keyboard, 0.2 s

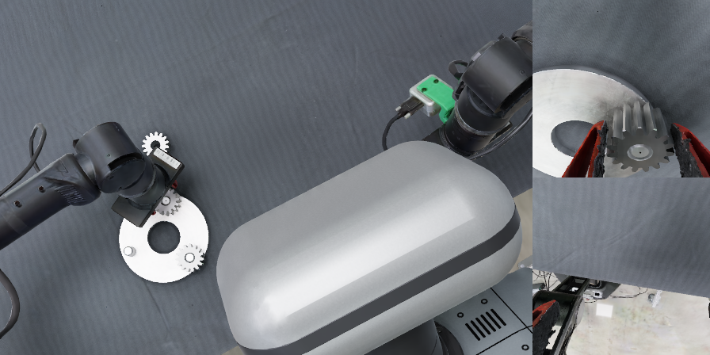R 253 881 167, 2 99 -16, 82 7 57, 92. L -156 998 122, 11 99 -7, 56 0 83, 42. Camera 1029, 0 99 15, 100 0 0

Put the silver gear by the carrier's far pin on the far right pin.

L> f3 w1 x19
